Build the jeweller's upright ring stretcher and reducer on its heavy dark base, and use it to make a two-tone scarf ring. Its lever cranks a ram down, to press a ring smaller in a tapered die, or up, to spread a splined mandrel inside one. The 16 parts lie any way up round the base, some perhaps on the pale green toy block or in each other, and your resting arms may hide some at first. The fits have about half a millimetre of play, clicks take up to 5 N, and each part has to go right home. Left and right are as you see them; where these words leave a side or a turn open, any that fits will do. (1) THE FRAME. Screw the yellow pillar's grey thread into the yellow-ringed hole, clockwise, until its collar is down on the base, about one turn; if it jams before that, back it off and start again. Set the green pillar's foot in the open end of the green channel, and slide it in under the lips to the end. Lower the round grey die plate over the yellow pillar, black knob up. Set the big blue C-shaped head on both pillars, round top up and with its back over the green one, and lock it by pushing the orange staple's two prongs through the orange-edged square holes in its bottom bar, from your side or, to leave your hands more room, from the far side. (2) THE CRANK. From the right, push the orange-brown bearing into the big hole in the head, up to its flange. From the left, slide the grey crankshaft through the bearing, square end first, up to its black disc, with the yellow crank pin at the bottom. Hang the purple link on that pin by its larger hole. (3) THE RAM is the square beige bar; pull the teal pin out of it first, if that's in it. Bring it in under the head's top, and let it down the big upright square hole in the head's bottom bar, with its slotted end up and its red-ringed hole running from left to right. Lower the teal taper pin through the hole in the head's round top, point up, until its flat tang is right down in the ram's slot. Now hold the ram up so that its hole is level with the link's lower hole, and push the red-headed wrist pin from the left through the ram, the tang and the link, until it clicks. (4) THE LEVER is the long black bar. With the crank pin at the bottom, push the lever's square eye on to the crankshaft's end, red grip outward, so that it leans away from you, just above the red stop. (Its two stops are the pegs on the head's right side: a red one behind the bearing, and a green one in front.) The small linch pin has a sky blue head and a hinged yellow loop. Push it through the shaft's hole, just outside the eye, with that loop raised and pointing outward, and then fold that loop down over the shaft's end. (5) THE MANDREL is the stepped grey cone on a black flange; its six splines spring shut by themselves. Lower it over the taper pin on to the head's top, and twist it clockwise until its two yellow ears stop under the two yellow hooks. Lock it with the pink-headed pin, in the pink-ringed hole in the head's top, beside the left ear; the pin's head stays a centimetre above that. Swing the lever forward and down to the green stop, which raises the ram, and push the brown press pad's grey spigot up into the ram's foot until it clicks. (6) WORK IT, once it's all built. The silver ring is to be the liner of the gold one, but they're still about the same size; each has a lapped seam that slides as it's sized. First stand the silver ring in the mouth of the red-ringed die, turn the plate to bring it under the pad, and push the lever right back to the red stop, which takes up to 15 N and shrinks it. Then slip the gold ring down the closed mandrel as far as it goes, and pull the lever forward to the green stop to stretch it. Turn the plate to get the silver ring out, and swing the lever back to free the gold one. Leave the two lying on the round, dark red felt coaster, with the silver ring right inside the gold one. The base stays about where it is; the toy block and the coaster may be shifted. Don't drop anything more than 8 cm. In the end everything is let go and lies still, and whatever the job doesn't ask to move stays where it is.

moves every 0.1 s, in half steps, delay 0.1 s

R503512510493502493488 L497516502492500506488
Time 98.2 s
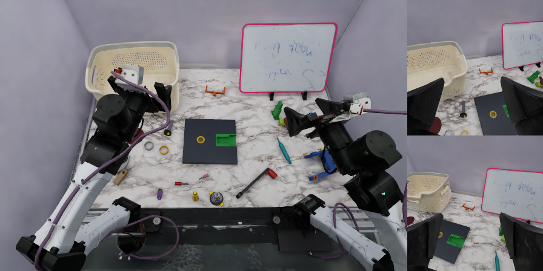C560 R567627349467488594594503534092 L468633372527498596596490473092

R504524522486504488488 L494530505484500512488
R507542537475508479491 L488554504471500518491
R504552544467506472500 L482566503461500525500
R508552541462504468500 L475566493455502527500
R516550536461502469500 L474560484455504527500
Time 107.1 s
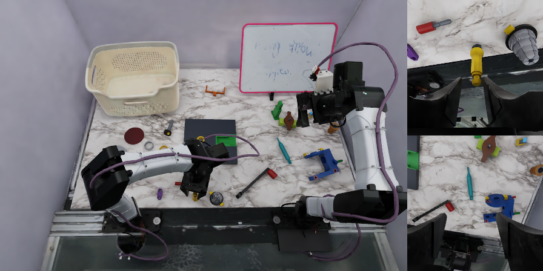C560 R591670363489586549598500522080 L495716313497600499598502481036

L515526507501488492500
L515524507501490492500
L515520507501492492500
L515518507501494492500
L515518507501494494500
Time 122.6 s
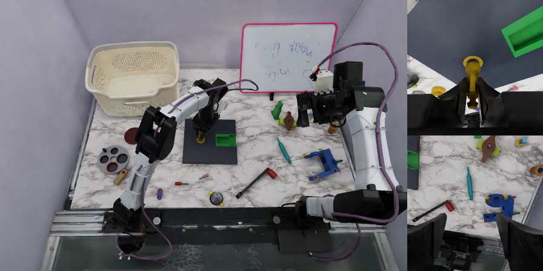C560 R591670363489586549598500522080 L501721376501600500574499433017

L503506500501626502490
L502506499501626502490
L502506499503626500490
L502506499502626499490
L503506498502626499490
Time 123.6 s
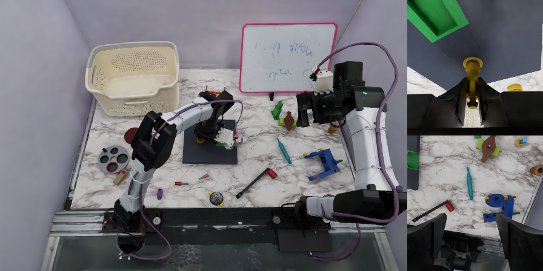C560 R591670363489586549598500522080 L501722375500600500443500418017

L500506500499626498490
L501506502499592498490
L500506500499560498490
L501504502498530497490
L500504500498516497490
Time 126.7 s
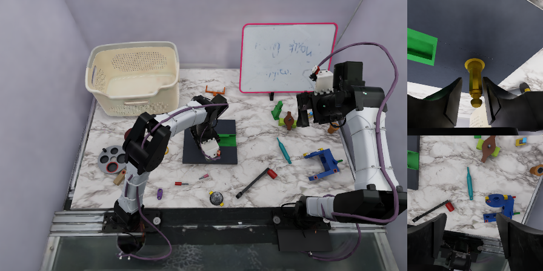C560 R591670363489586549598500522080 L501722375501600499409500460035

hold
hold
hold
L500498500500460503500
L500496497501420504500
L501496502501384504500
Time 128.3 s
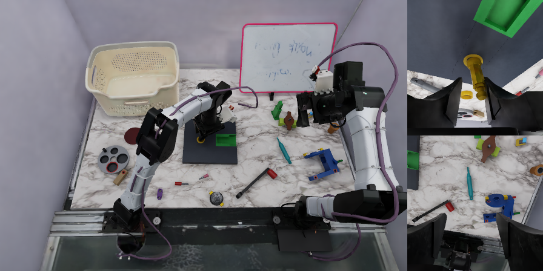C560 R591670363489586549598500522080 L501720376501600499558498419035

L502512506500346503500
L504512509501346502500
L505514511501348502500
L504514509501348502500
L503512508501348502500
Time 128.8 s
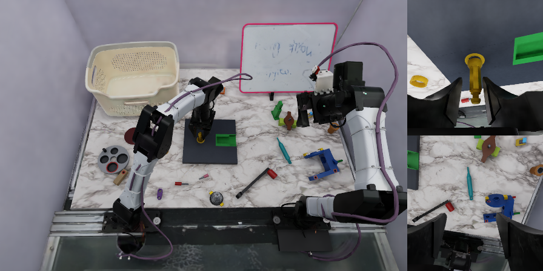C560 R591670363489586549598500522080 L499722376500600497600500493035

L505504511506346501500
L510492517512346499500
L511488522513346501500
L507492524513346501500
L506496525512386499500
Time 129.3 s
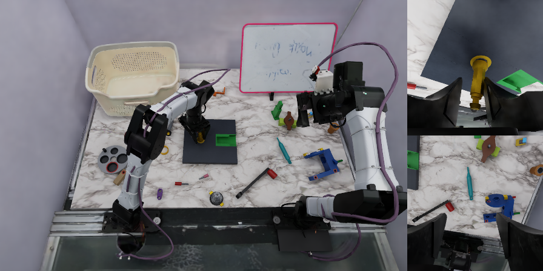C560 R591670363489586549598500522080 L499722374499600496570503572035

L505500524510426500500
L505500524509460499500
L504500522509478499500
L501500519507486500500
L499502516507492500500
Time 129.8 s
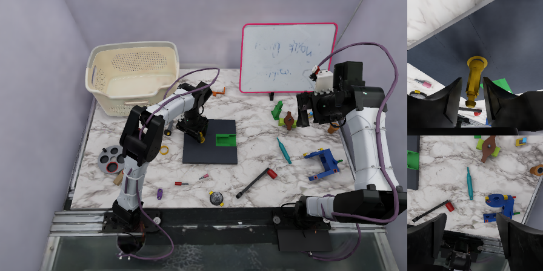C560 R591670363489586549598500522080 L500722375500600498545502589035

L497500512507494500500
L496500508
L496498505
L498496504
L498498504
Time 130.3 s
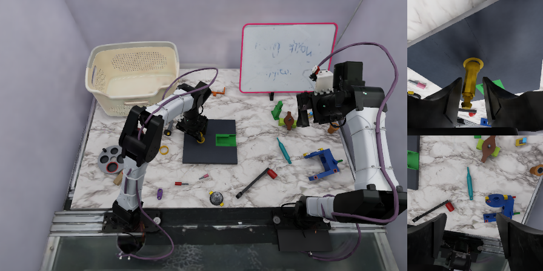C560 R591670363489586549598500522080 L500722377501600500542499591035

hold
hold
L499500498498502501465
L499500498498502501465
L499500498498502501478
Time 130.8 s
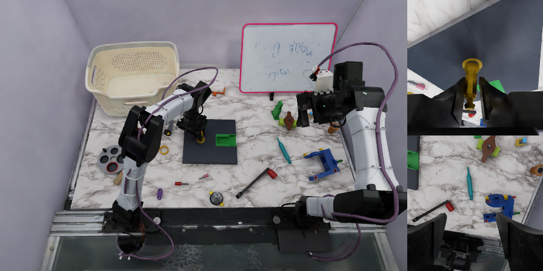C560 R591670363489586549598500522080 L500722377500600501542499591017

L500500497498502501484
L500500497498502501484
L500500497498502501484
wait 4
L500502500498532501490
L500506500500562500490
L503506500498590501490
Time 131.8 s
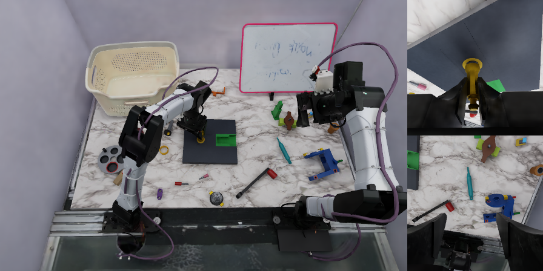C560 R591670363489586549598500522080 L500722377500600501551499586017

L506506498500606500490
L506506498500612500490
L506506498500616500490
L504506499500616500490
L504506499500618500490
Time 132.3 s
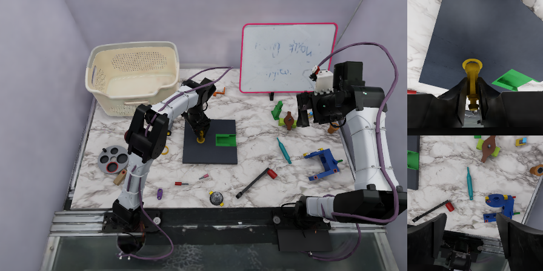C560 R591670363489586549598500522080 L500722377500600500591500541017

L503506498500618500490
L504506499500618500490
L503506500500618500490
L503506500500618500490
L503506500500618500490
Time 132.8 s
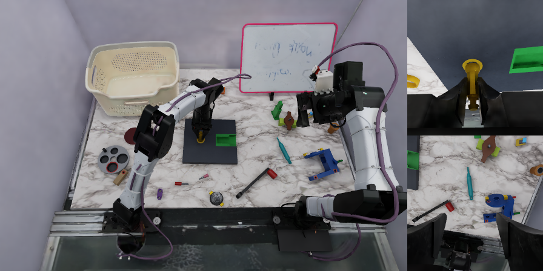C560 R591670363489586549598500522080 L501723377500600500597500475017

L503506500500618500490
L503506500499618498490
L502506499499618498490
L502506499499618498490
L503506498500618500490
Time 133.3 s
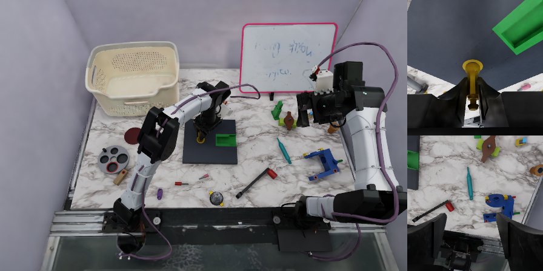C560 R591670363489586549598500522080 L502723376500600499559499420017

L502504496500618500490
L500504497502616499490
L500504497500616497490
L500504497500616497490
L502504496499590498490
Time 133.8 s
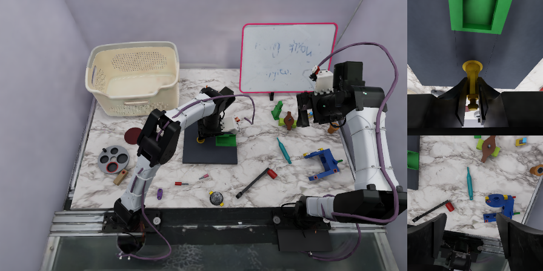C560 R591670363489586549598500522080 L502723375499600499497499400017

L502504496499560498490
L502504496499534498490
L502504496500520497490
L502504496500512497490
L502504496500510497490
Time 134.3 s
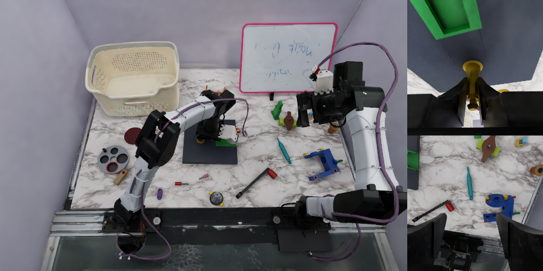C560 R591670363489586549598500522080 L502723375498600499474498403017

L502504496500506497490
L502504496
L502502499
hold
hold
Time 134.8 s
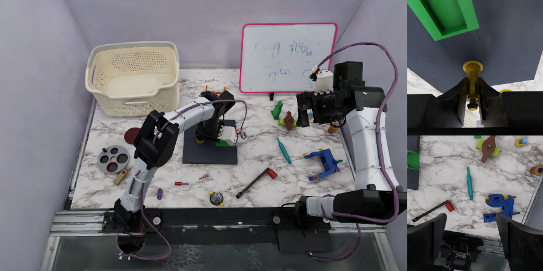C560 R591670363489586549598500522080 L502723375499600500471499404017

L500502500499498498519
L500502500499498498519
L502502499500498500518
L502500499
hold
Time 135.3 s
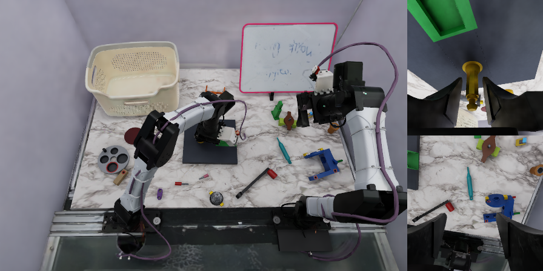C560 R591670363489586549598500522080 L502723375499600499469499405035

hold
hold
hold
hold
hold
hold
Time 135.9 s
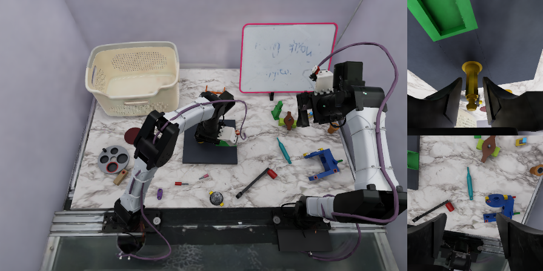C560 R591670363489586549598500522080 L502723375499600499471499404035

R497508524494500499460 L501490502
R496514550490500500460 L501478502
R496524574486500498471 L501470502499500498500
R496530587485500496500 L498462501
R493530583488502497500 L500456503
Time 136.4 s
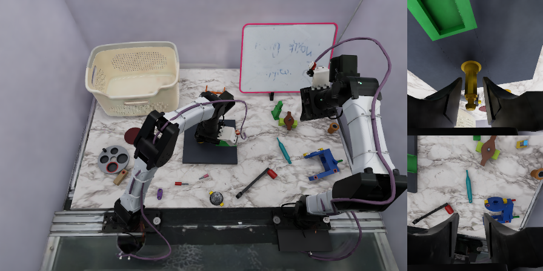C560 R591674371489590542597501522041 L501723374499600499472498404035

R493530583492502496500 L500454503
R493534583492502496500 L498454504
R491536580492502496500 L498452504
R490544579491502494500 L498450504
R489550577491502494500 L498450504
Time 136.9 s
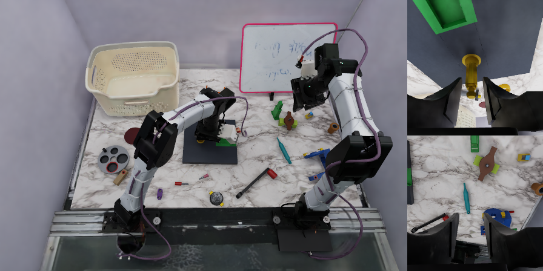C560 R590683387490593534597502522041 L501719374498600499472498404035

R487550571491502494500 L498450504500498497500
R487556568491504494500 L495454503
R486560567491504494500 L494458502
R487560561493502493500 L491462501
R487568554494502495500 L492462503
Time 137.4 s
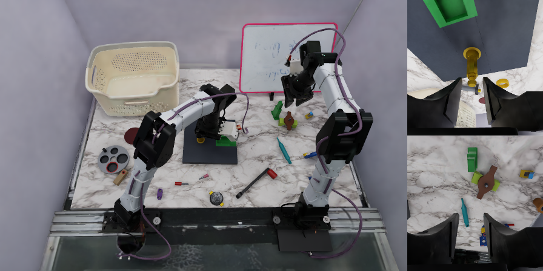C560 R588695399493596527598501522041 L501714375498600499472498404035

R487574547497502495500 L492460506
R488574541 L492460506501496494500
R490572537 L492458506501496494500
R491574529 L492456506501496494500
R492578520 L494454505
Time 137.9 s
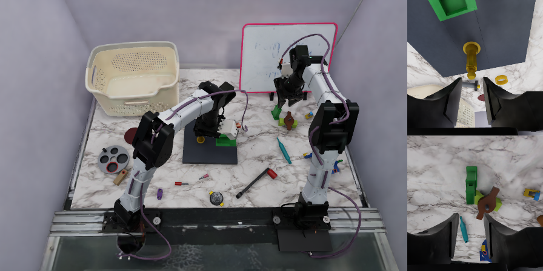C560 R587708406493596526598501522041 L500711375498600499473498404035

R492580516 L495454503
R491560511 L469448505499486488500
R492540506 L443440506499474481500
R494522502 L437442508499472478500
R495516496 L425446502498468477500
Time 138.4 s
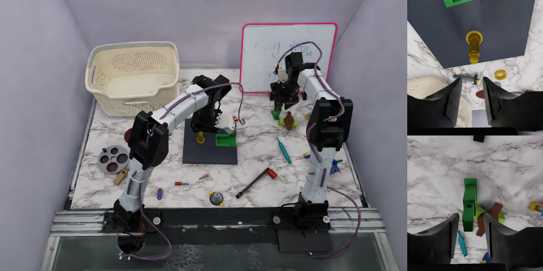C560 R586716409493596527598501522041 L494703377504600501482502402035

R495516494 L429460494499466474500
R494514492493500497500 L449480490496474478500
R495510494 L445478492499470474500
R499508496 L446472497502468472500
R502502496 L458480496501474474500
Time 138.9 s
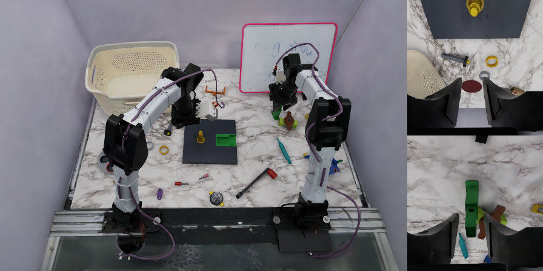C560 R585718409494597525598500522041 L480697376515599503503502400035

R503494498 L449476495505470472500
R502492499 L449476490505468469500
R502492499 L463484490503474473500
R502492503 L456478490506470471500
R501492504 L456478487509470469500
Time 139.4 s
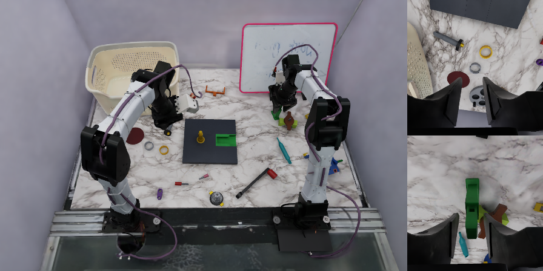C560 R585719408495597523598500522041 L468692373526596510524504403035

R502492506 L446484472509464464500
R502494506 L437480471512458462500
R501496504 L447480471516460461500
R501498502 L455482471518460460500
L461490469519462462500
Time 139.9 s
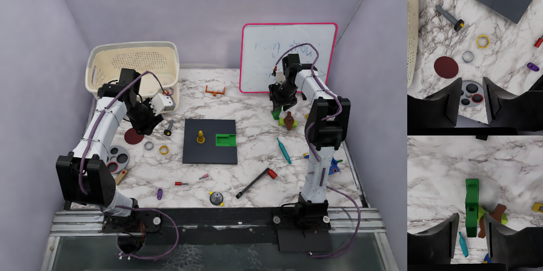C560 R585718408495597524598500522041 L453690364537589525550503414035

L463492470519464462500
L482494486515476470500
L489494491516478471500
L494498495516482474500
L489506488514480475500
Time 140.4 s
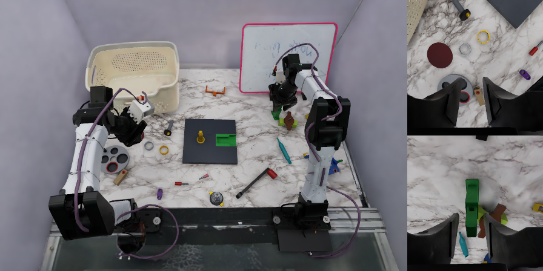C560 R585718408495597524598500522041 L445689357543580541568501427035

L494498495515486480500
L498496501514490482500
L500498503513492483500
L498502501511492485500
L498500501511492485500
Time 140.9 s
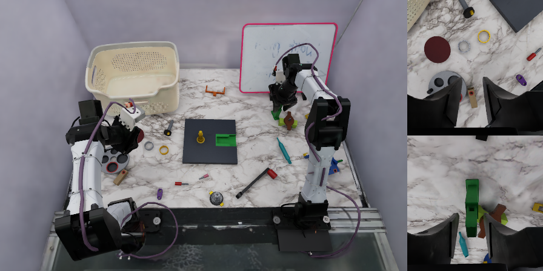C560 R585718408495597524598500522041 L443690353543575551576500435035

L498500501512492486500
L498500501512492486500
L500500503512494486500
L501496509509498489500
L502496513507500490500
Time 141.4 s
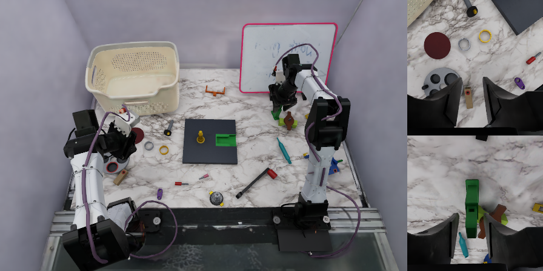C560 R585718408495597524598500522041 L441691350542570557580500441035

L505496514506502491500
L505498514504502492500
L505498514504504492500
L505498514504504495500
L504498512504504495500
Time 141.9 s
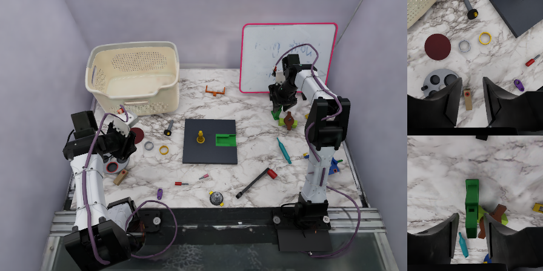C560 R585718408495597524598500522041 L442690351544568559580499441035

L501500509
L501500504
hold
hold
hold
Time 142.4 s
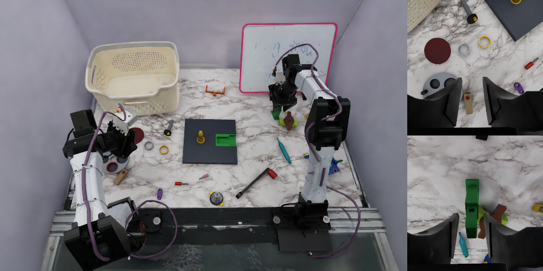C560 R585718408495597524598500522041 L442690352546567559580497440035

hold
R499512506503500500495
R498522511504500502495
R498524511
R499524516
R497526517
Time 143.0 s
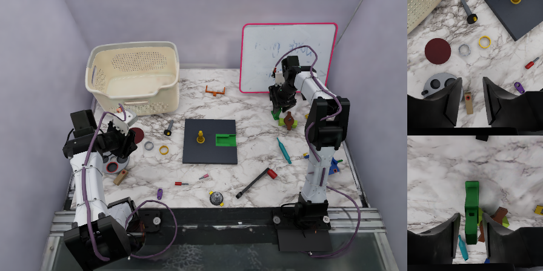C560 R585720409495597525598500522036 L442690352546567559580498439035

R498530514
R498536511
R497536507
R498542504
R498548504
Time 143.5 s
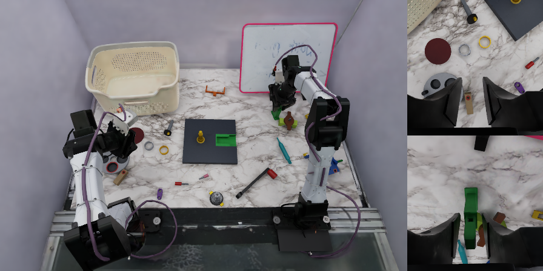C560 R585720411494596529598499522036 L442690352546567559579498439035

R497552502493498500500
R498552501493498500500
R497546500493498500500
R499540498493500500500
R499538498493498500500
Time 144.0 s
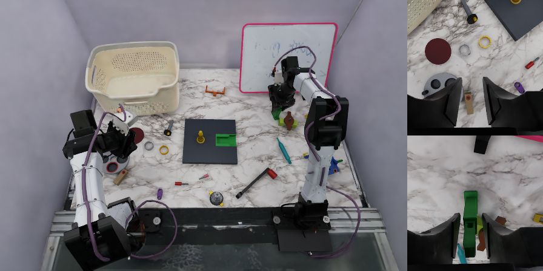C560 R585722412494595529598499522036 L442690352546567559580498439035

R499538498493500500500
R500538497493500500500
R499534496493500500500
R499522496
R499506498
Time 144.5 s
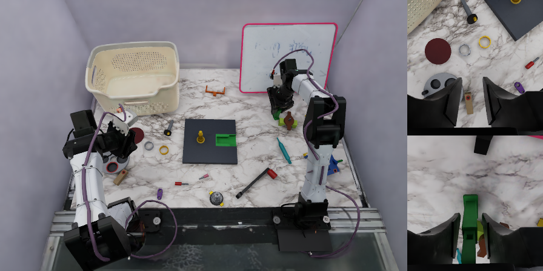C560 R585727411495596526598500522036 L442690352546567559580498439035

hold
R498498501500500500464
R498498501500498500463
R498500501500500500476
R500500500498500501483
